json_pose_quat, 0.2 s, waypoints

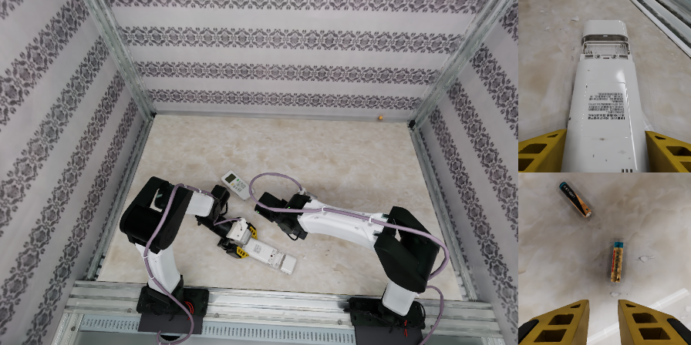R 245 -49 61, 40 -18 -90, -46 -89 -3, 21. L 173 95 13, -33 -78 -53, -92 39 1, 53. Camera -88 45 872, 53 3 -85, 5 -100 -1
{"right": {"position": [0.245, -0.049, 0.061], "rotation": [0.039, 0.946, -0.232, 0.222], "gripper": 0.021}, "left": {"position": [0.173, 0.095, 0.013], "rotation": [0.404, 0.484, -0.729, 0.264], "gripper": 0.053}}

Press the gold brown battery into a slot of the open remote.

{"right": {"position": [0.249, -0.061, 0.050], "rotation": [0.067, 0.940, -0.244, 0.230], "gripper": 0.020}, "left": {"position": [0.175, 0.098, 0.009], "rotation": [0.396, 0.495, -0.728, 0.260], "gripper": 0.038}}
